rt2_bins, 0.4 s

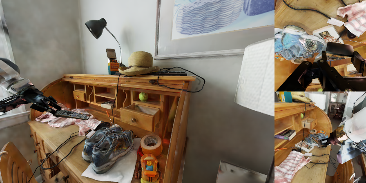R 442 102 218, 57 -42 -71, 63 78 4, 50. Camera 316 -596 438, 77 60 -19, 62 -79 1

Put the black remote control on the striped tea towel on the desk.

0 119 161 109 122 125 133 222
